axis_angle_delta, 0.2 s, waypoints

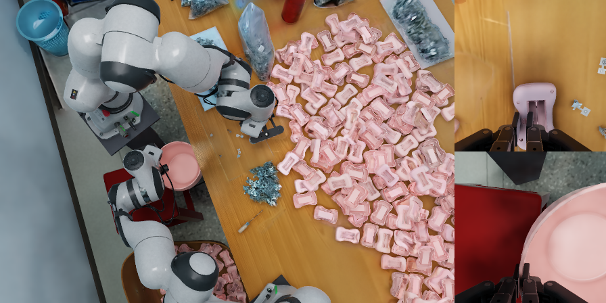R -84 205 -133, 0 -4 -100, 96 -27 1, 6. L 342 92 18, 3 -1 -100, -95 31 -3, 12. Camera 42 -102 1343, 11 14 -98, 77 -63 0

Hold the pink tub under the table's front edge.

right position: 2.2 1.0 4.1; rotation: 0.91 -0.12 0.41 2.3; gripper: 0.0
left position: 0.0 0.0 0.0; rotation: 0.93 0.32 0.18 0.1; gripper: 0.0
